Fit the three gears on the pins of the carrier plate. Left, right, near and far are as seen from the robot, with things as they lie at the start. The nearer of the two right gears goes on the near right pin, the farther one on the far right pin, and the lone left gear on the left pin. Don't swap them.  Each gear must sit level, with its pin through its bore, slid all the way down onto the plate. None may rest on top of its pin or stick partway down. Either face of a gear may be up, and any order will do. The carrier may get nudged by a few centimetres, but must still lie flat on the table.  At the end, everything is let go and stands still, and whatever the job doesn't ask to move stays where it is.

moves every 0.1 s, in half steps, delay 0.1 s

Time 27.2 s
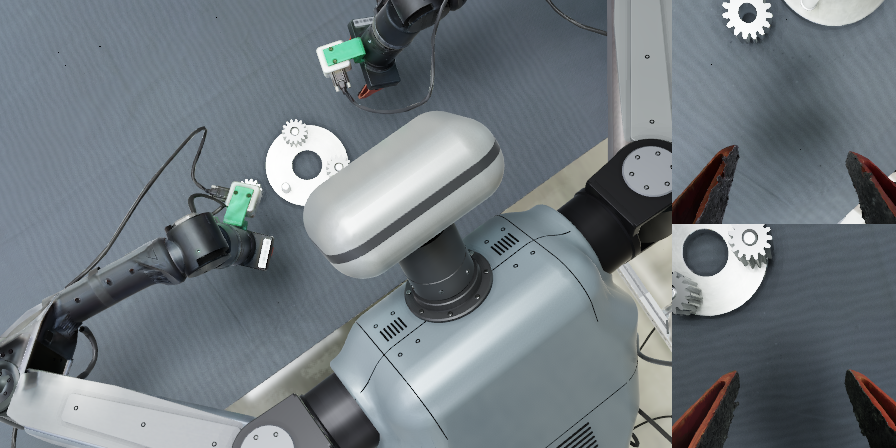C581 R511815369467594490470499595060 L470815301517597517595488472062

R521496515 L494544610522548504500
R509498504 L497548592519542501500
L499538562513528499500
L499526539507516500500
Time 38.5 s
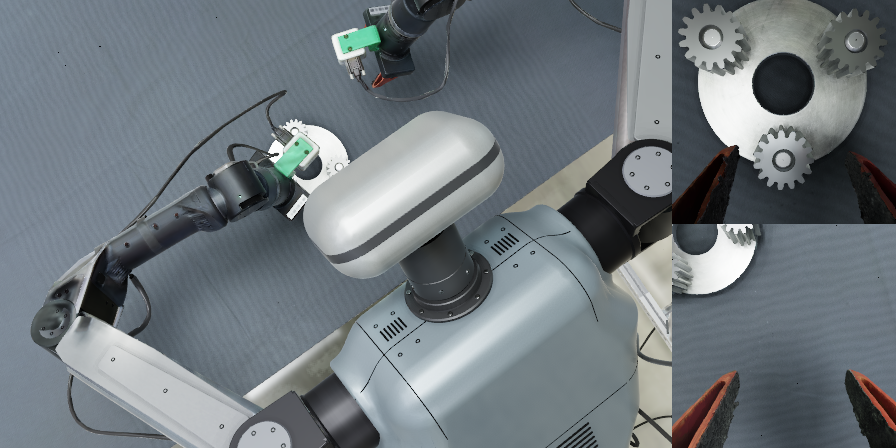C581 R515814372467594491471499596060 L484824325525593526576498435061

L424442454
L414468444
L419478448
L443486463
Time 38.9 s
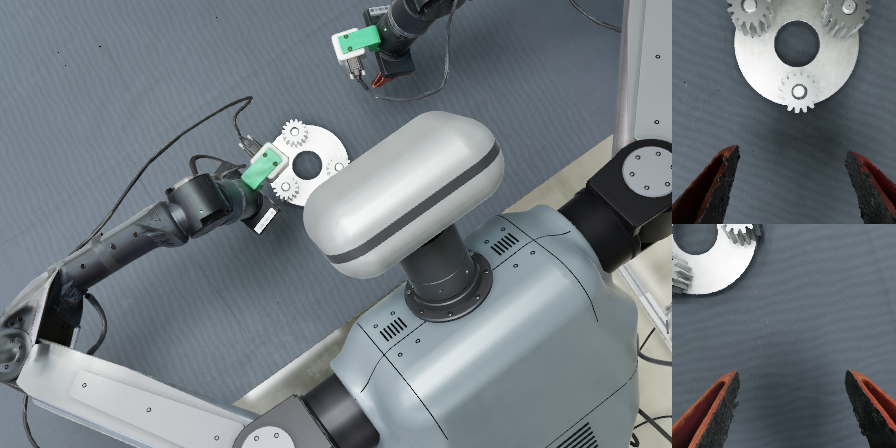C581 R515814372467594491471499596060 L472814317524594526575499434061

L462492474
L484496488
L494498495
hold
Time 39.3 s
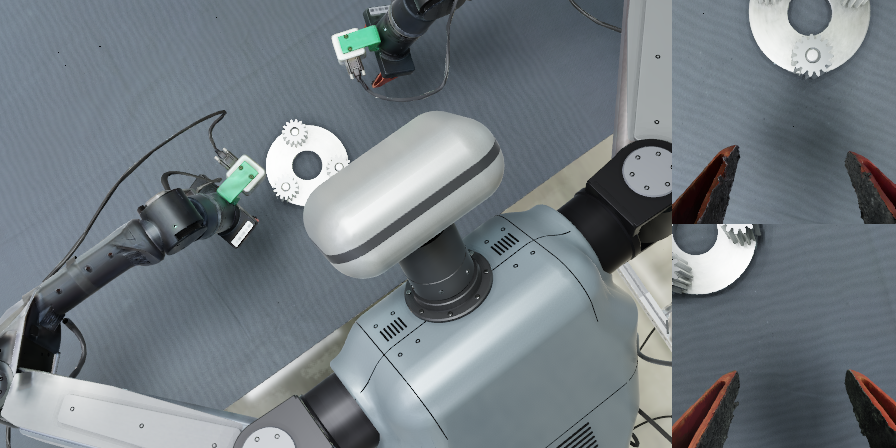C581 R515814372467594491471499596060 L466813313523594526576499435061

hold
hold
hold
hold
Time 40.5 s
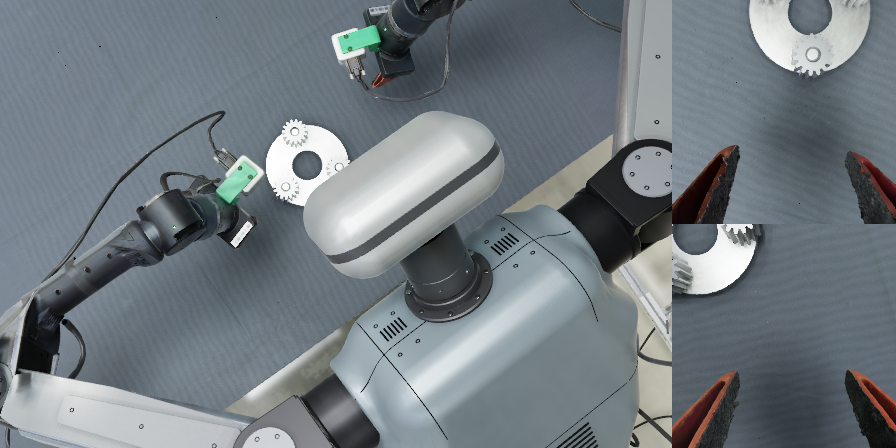C581 R515814372467594491471499596060 L465812313523594526576499435061

done
